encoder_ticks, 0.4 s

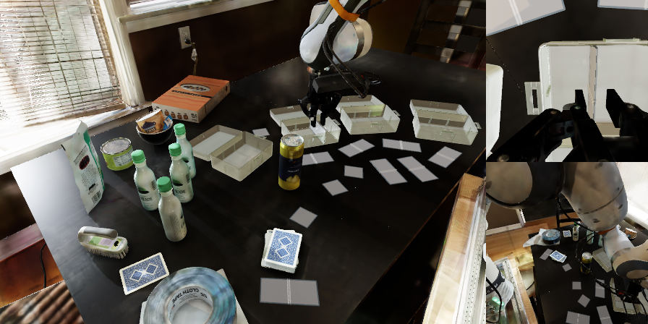R joints -34 41 2 -109 -6 148 14, 523 -324 56, -4 -1 -100, 64 77 -3, 28. Camera 195 495 546, 49 -63 -60, -80 -60 -3
1663,2517,2075,813,1981,3731,2205,28

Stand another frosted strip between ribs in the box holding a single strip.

1645,2416,2080,704,1991,3738,2191,38
